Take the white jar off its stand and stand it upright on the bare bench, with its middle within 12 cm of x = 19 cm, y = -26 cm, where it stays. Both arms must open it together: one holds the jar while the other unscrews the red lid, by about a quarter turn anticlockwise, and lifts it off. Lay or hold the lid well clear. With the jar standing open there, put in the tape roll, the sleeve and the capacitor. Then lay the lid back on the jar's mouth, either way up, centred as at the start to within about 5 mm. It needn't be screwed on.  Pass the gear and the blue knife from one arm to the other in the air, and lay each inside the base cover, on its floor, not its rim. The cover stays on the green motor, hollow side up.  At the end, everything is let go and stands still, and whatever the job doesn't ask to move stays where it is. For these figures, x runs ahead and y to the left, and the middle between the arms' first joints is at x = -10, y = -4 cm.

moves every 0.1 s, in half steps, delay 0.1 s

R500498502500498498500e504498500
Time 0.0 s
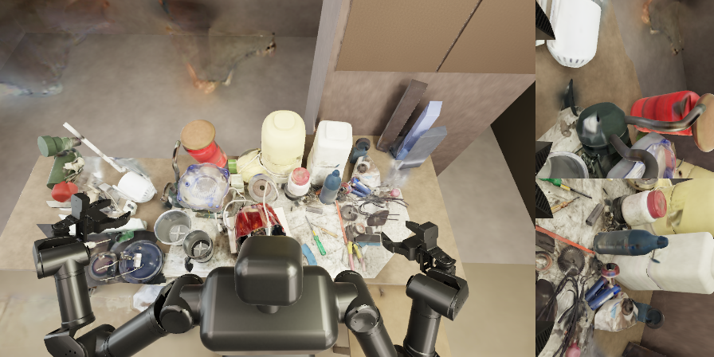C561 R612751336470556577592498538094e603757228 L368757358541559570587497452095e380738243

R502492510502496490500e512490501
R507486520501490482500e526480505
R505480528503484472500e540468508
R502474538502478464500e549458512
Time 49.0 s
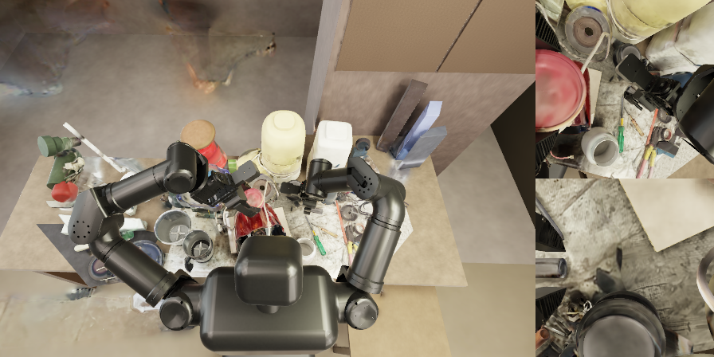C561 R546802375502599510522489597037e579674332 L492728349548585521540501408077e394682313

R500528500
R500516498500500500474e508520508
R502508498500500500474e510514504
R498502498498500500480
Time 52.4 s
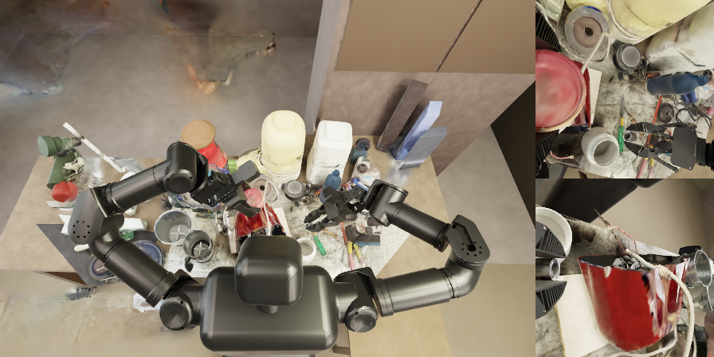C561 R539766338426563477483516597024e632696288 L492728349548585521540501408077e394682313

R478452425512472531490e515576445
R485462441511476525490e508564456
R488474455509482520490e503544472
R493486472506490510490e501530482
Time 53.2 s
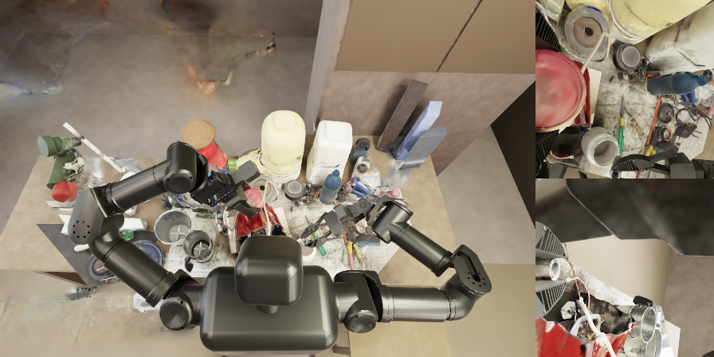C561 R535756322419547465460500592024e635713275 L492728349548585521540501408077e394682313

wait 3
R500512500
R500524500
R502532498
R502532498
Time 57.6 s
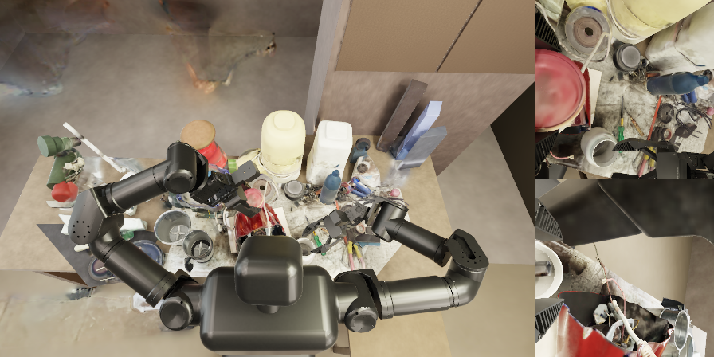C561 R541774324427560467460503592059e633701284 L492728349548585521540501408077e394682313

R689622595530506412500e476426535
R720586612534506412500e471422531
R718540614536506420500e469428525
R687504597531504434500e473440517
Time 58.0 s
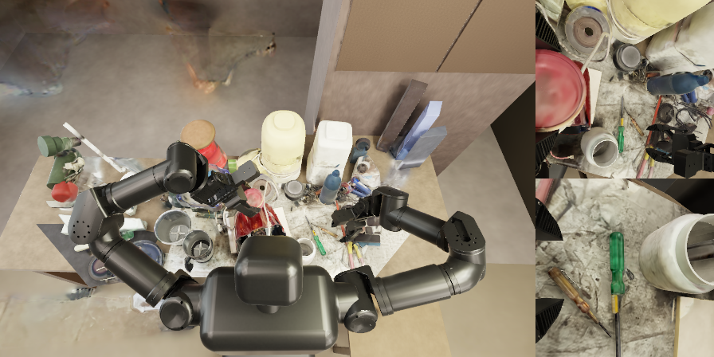C561 R580795345476596488467504594059e629687291 L492728349548585521540501408077e394682313

R617488561520500461500e482462509
R549492526507500486500e492486502
R512498503
hold
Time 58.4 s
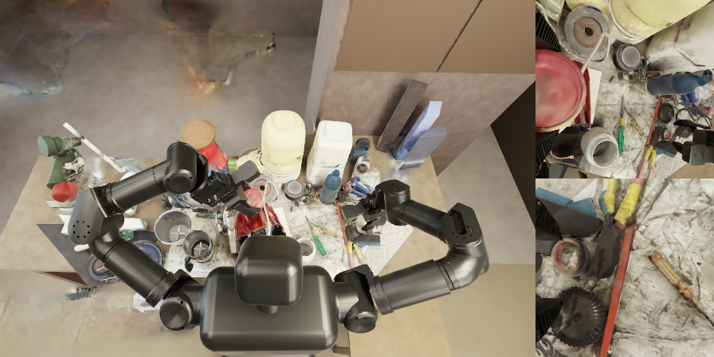C561 R600795355500600500468500595059e626680292 L492728349548585521540501408077e394682313

hold
hold
R500512502500500500468
R502524502500500500468
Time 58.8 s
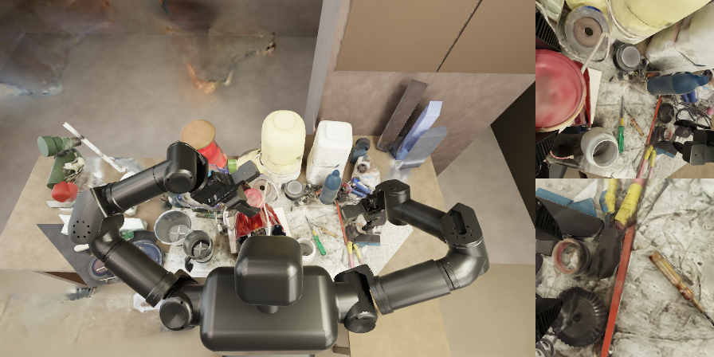C561 R600795356500600500468500595056e626680293 L492728349548585521540501408077e394682313

R504532500500500498476
R502524500500500500491
R500522500
R500526502
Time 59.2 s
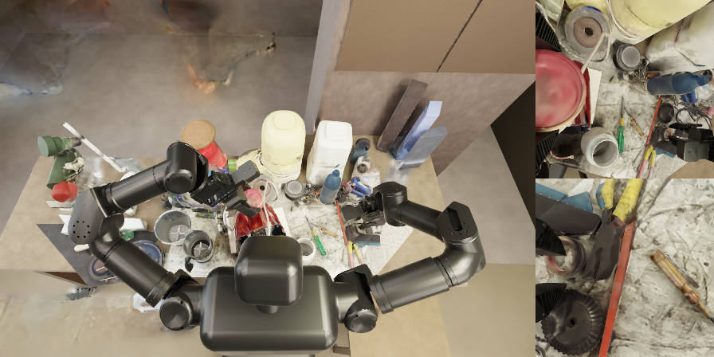C561 R601800356500600500468500595028e626682295 L492728349548585521540501408077e394682313

R500530500
R502526500
R500516504500502498493
R496506508500502498493
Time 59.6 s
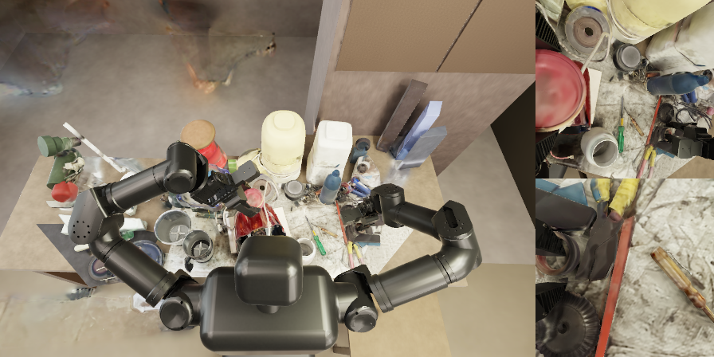C561 R601805356500600499468500595027e626685297 L492728349548585521540501408077e394682313

R496500506502500500481
R500500502502500500485
R500500500500500500491
hold
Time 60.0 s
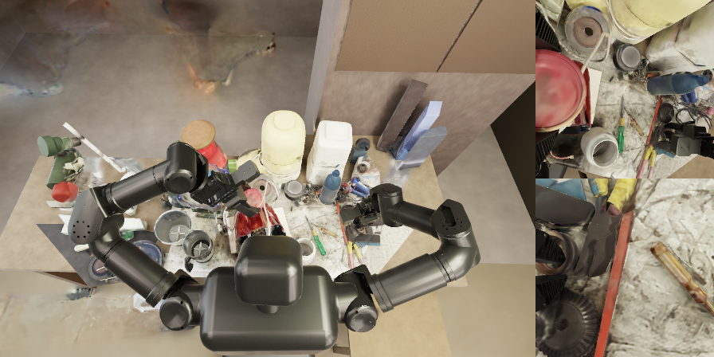C561 R600805357500600500468500595012e625685298 L492728349548585521540501408077e394682313

hold
hold
R500488500500500500489
R500476500
R498470502
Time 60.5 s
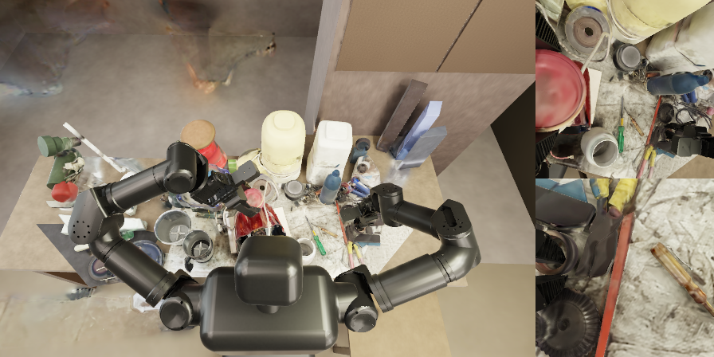C561 R600804357500600500468500595012e625684298 L492728349548585521540501408077e394682313

R498470500
R500470500
R498472500
R498472500
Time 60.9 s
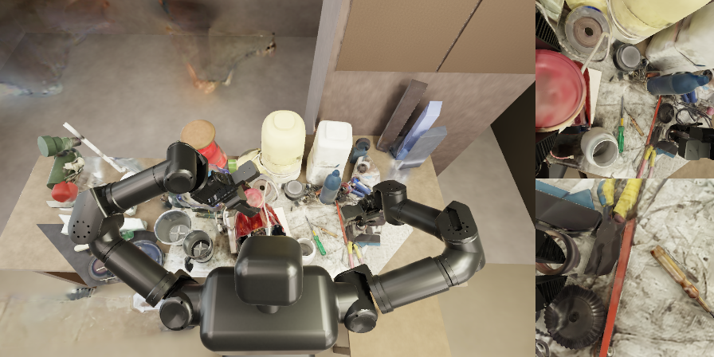C561 R600798357500600500468500595012e626682295 L492728349548585521540501408077e394682313

R498478498
R500488500
hold
hold
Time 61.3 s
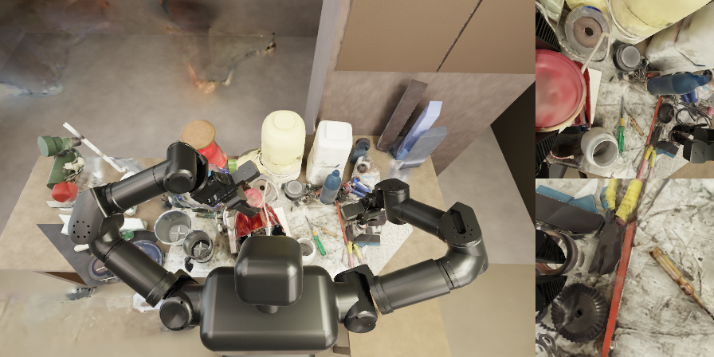C561 R600794357500600500468500595012e626680293 L492728349548585521540501408077e394682313

hold
R484492507504492502490e498494500
R439474521516470505490e490478502
R379448530529442511490e478458503
R324426510535418518490e470442501
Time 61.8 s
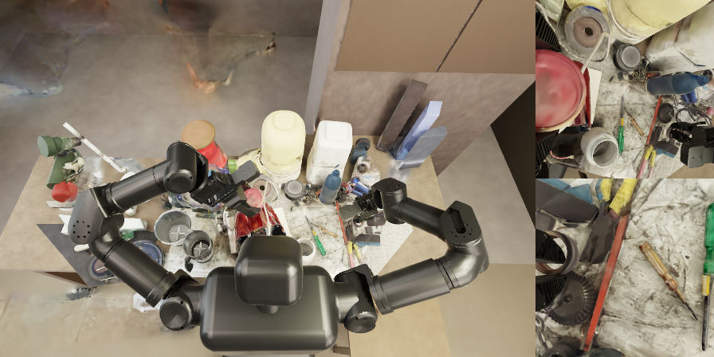C561 R592791360496600508454491588012e624677293 L492728349548585521540501408077e394682313

R296418466533406522490e462434496
R297424407523402525490e457430490
R323438360511406524490e457434486
R370454340503418518490e459444484
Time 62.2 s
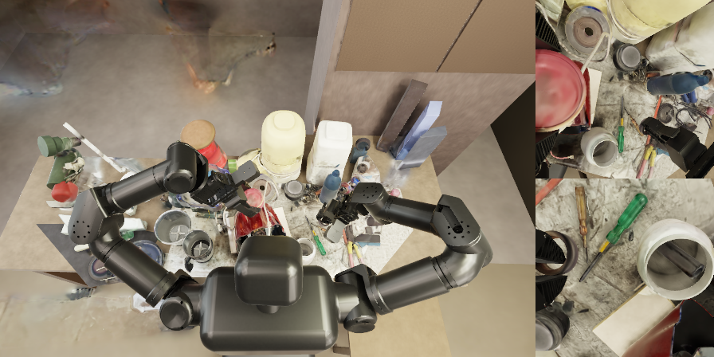C561 R551775348469594517414465537012e617664292 L492728349548585521540501408077e394682313

R417470354497436512490e467456484
R459484404496462506490e477474489
R486494463498484502490e492488494
R498498492
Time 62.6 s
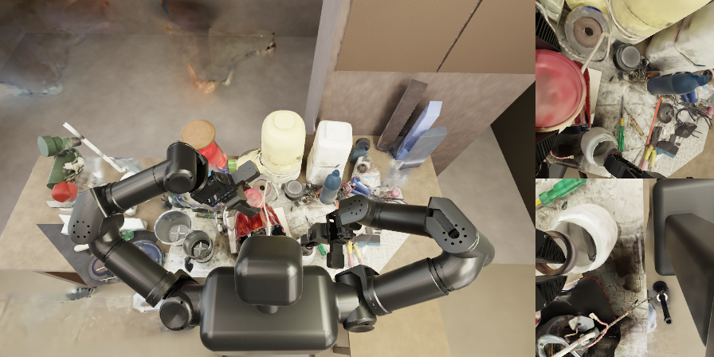C561 R536770324458591501409458503012e611656290 L492728349548585521540501408077e394682313

hold
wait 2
R500512500
R498524500
R498530498
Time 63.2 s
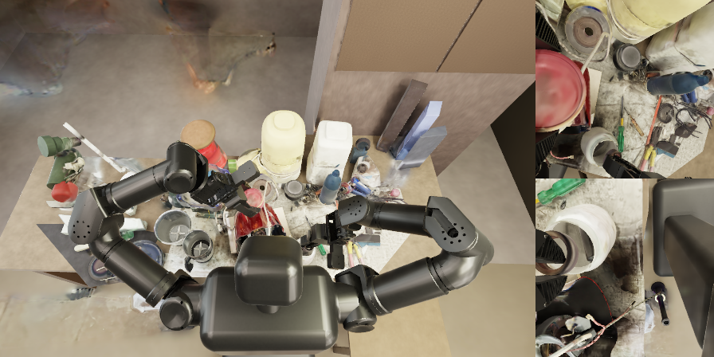C561 R536771324458591501409458502012e611657291 L492728349548585521540501408077e394682313

R498530496
R498524496
R498524496
R498528498
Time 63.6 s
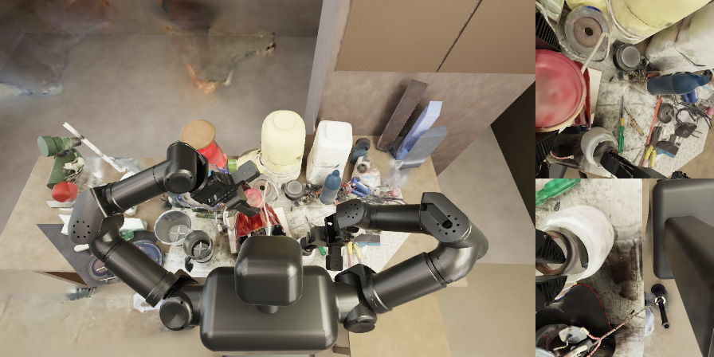C561 R536777324458591501409458502012e611659295 L492728349548585521540501408077e394682313

R496530496
R496528496
R498524496
R498512498500502500514
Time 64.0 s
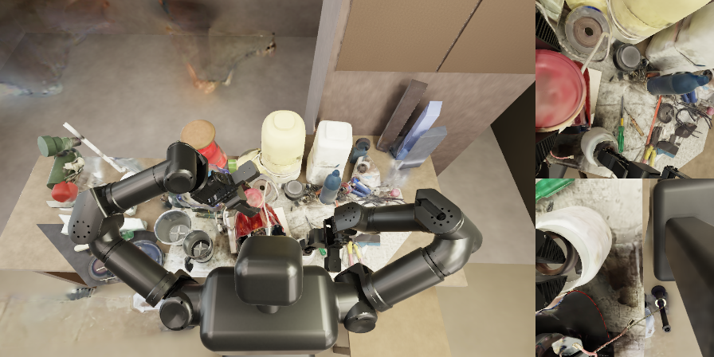C561 R536782324458591501409458502012e611662300 L492728349548585521540501408077e394682313

R498504498500502500509
R498500498500500500507
hold
hold
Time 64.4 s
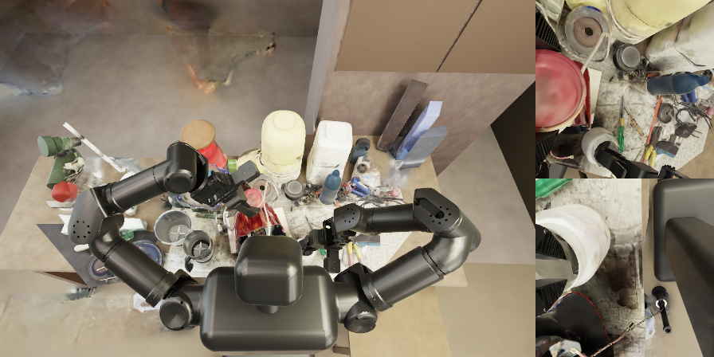C561 R536783324458591501409458502020e611663301 L492728349548585521540501408077e394682313

hold
hold
R500488500
R500476500
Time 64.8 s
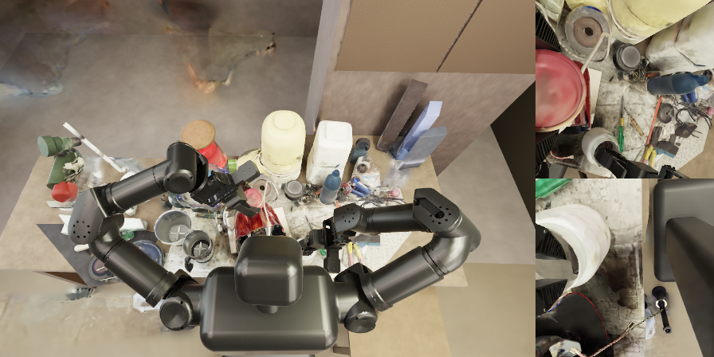C561 R536783324458591501409458502020e611663300 L492728349548585521540501408077e394682313

R500470502
R500470502
R502474502
R502474502500500500530
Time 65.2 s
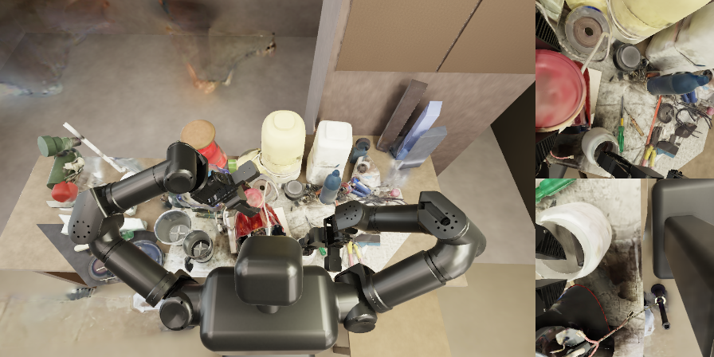C561 R535778323458591501409458502020e611660296 L492728349548585521540501408077e394682313

R502472502500500500530
R502472506502500500522
R502484504502500500508
R504496504
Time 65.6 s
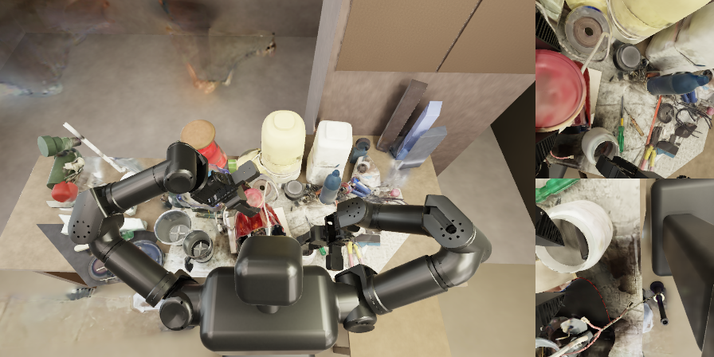C561 R535772323457590500410457502048e611658292 L492728349548585521540501408077e394682313

hold
hold
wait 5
R507502514500506496500e496498504
R530512551500522490500e491496512
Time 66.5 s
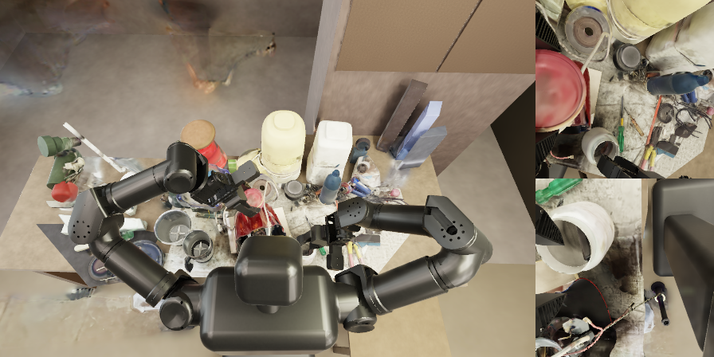C561 R536772324458591501409458503050e611657292 L492728349548585521540501408077e394682313

R565526597497542482500e483496527
R604538631497558474500e476498539
R643542651496570466500e470500547
R677540650494578460500e465504556
